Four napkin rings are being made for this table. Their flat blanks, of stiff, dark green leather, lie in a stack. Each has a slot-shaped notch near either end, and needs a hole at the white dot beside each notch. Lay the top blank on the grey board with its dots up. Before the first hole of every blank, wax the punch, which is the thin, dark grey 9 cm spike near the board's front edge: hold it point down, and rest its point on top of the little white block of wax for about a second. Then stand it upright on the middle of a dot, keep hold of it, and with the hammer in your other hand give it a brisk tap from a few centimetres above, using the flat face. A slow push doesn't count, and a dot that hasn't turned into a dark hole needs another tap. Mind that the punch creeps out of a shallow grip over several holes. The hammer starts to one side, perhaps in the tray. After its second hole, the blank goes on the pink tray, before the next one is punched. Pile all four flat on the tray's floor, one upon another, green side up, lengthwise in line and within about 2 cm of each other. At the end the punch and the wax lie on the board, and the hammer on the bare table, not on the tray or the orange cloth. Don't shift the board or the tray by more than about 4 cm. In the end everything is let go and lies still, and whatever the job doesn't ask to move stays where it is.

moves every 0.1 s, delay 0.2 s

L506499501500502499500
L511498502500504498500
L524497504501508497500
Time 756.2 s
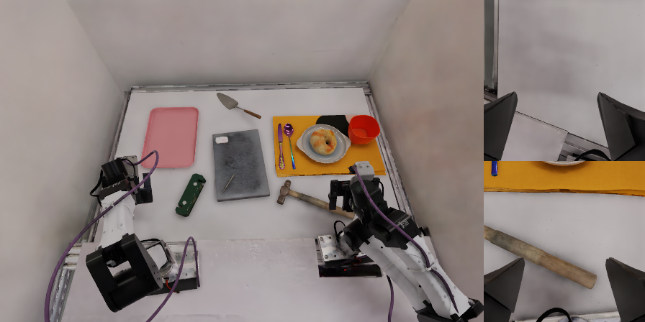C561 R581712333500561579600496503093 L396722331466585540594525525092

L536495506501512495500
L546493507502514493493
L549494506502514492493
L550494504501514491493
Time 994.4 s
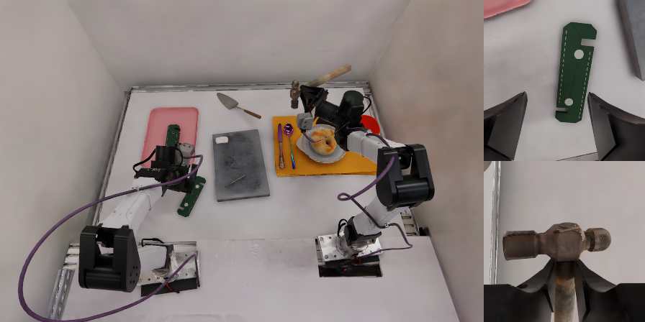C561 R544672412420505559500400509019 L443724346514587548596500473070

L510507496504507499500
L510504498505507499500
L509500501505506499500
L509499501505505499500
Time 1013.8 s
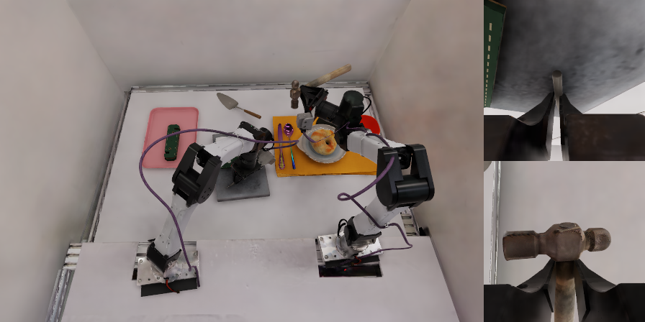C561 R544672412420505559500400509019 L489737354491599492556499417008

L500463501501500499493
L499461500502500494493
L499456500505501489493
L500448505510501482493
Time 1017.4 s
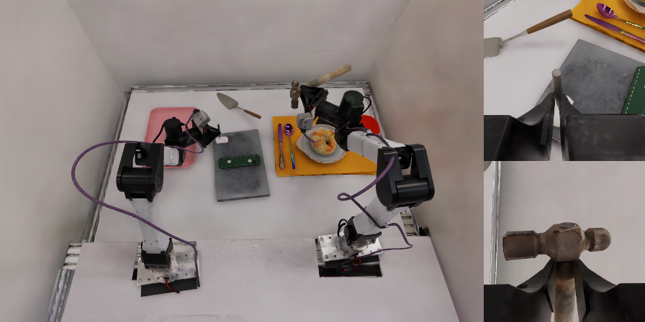C561 R544672412420505559500400509019 L474717402581516556557498418008

L505483502509506498494
L505481502509506498493
L505479502509506498493
L505477502509505498493
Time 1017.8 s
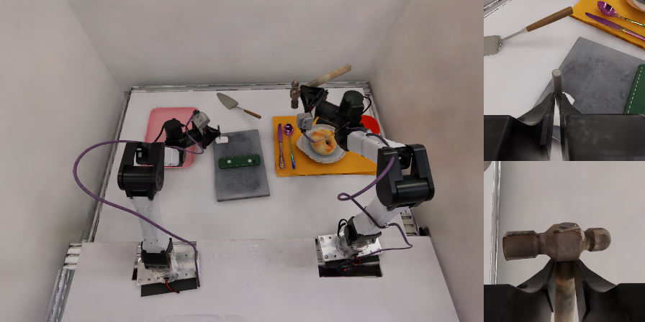C561 R544672412420505559500400509019 L474719402581516556557498418008

L505476502509505498494
L505476502509505498494
L505477501509505498493
L504479501508505498493
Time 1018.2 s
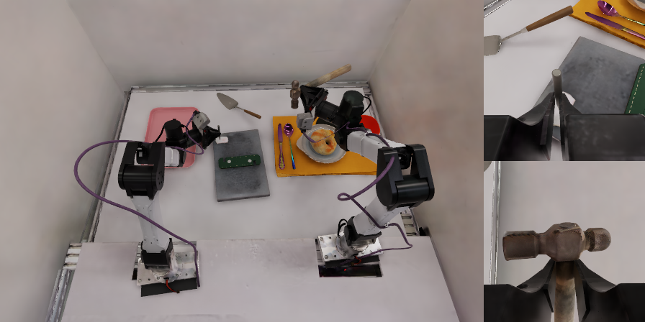C561 R544672412420505559500400509019 L474719402581516556557499418008

L503482502506504498493
L502486502504502499493
L500490502
L500495500
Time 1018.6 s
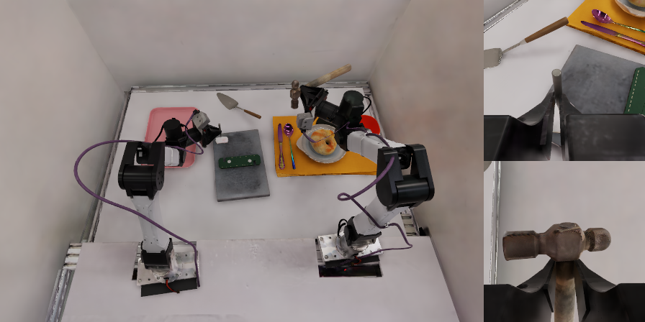C561 R544672412420505559500400509019 L475715403584511553553503416008

L499496500
L499496500
L499497500
L499497500
hold
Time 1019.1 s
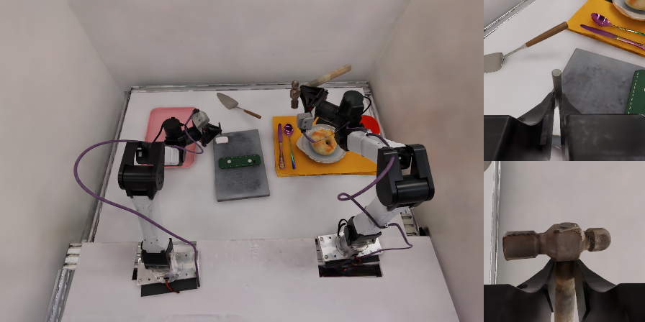C561 R544672412420505559500400509019 L475714403584510553553503415008

hold
L500503500
L499504500
L499504500
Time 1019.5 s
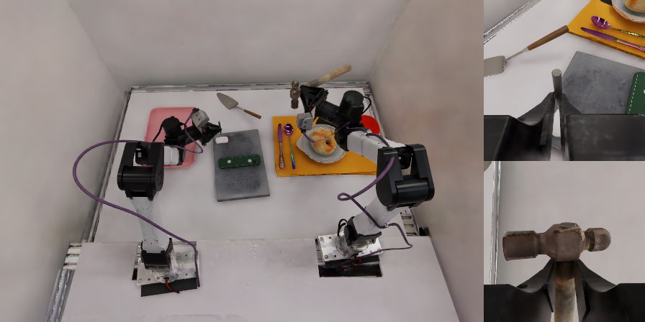C561 R544672412420505559500400509019 L475713403584509553553504415008

L499503500
L499503500
L499502500
L500502500
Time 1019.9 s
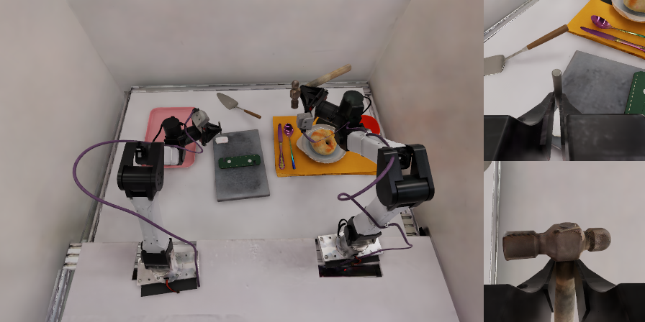C561 R544672412420505559500400509019 L475713403584510553553504415008

hold
L501508501498500500493
L502513502497500500493
L502513502497500500493
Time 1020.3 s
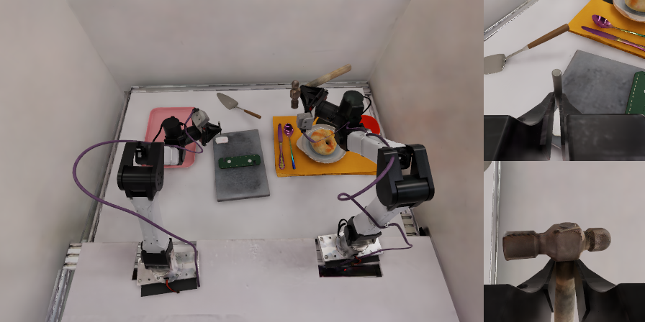C561 R544672412420505559500400509019 L475713403584510554553504416008

L502517502496501500493
L502521501495501500493
L502521501495501500493
L502522500495501500493
L502521500496501500493
L502519501496501500493
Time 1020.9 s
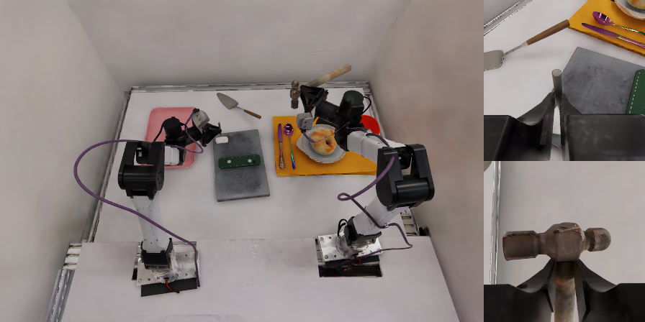C561 R544672412420505559500400509019 L475716403584512554554502416008

L502520500496501500493
L502520500496501500493
L502520500496501500493
L502518500497501500493
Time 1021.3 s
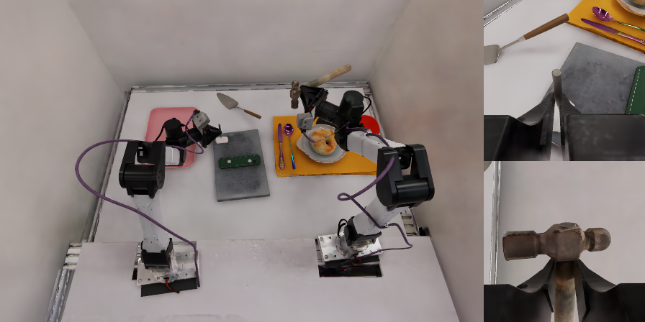C561 R544672412420505559500400509019 L475718403584513553554500416008

L502515501
L502513501
L502512501
L502512501
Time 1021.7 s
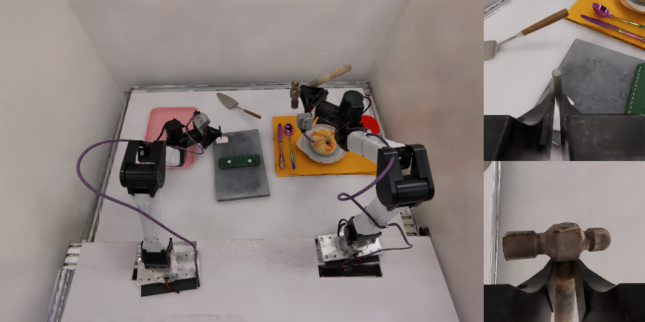C561 R544672412420505559500400509019 L475719403584513553554499416008

L502512501
L502510501
L502505500
L501504499
L501504499
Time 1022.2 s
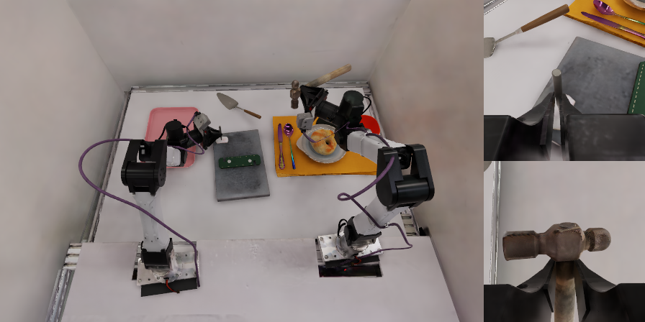C561 R544672412420505559500400509019 L475722403584514553554498416008

L500504498
L500503498
L500503498
L500504498
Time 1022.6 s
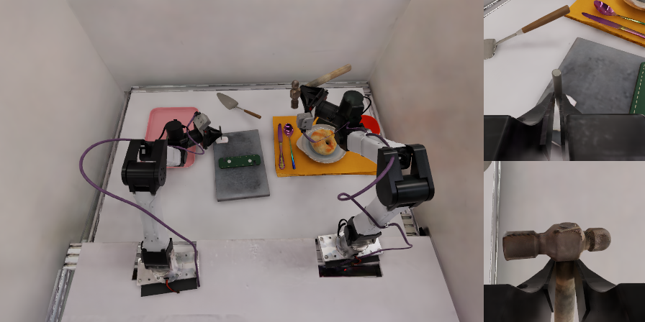C561 R544672412420505559500400509019 L475722404584513553554499416008

L500503498
L500503498
L500503498
L501503498
L500501498
L500498498
L500498498
L500498498
L500498498
L500498498
L501494498
L501491498
L500491498
L500492499
L500492500
L500492500
L500476501
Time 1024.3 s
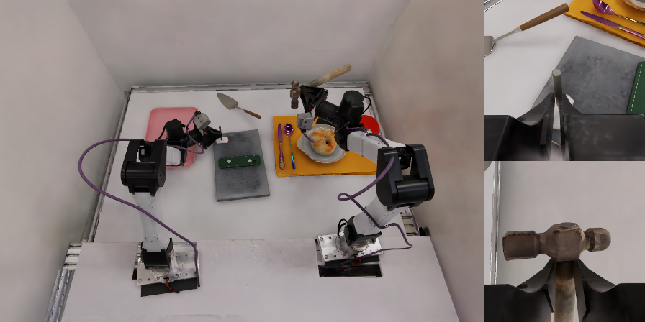C561 R544672412420505559500400509019 L475722403584515553554497416008

L500461501
L500459501
L500457505506500499493
L500457507509500499493
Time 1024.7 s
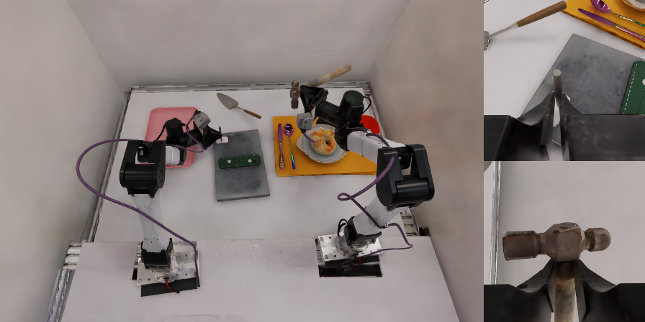C561 R544672412420505559500400509019 L475720401584518552554492416008

L500457508509500498493
L503455505510500498493
L505451505512500498493
R495499498500499500490 L513455498513500498493
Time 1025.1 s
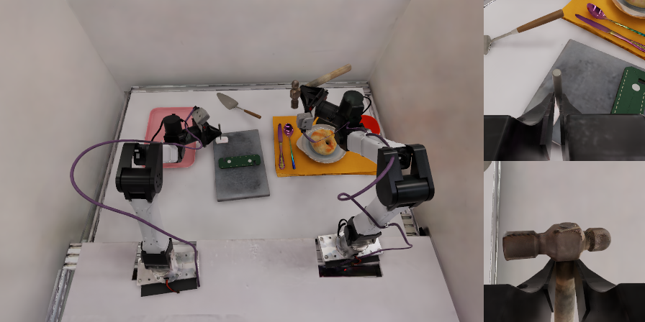C561 R544672412420505559500400509019 L475715401584518551554491416008

R491499495500498501490 L520464491512500498493
R481499488501495501490 L528474483511500497493
R472498481502492502490 L534480479511500497493
R464498475502490502490 L534479481513499497493
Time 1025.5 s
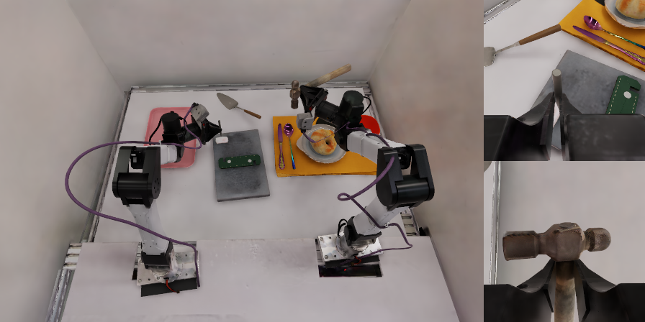C561 R544672411419505559500400509019 L477709399584516552553492416008

R461497472503489503490 L531474484515498497493
R462493471503489503490 L530470485516497496493
R463489471505489504490 L530469485516497496493
R464487471505489504490 L530470485516497496493
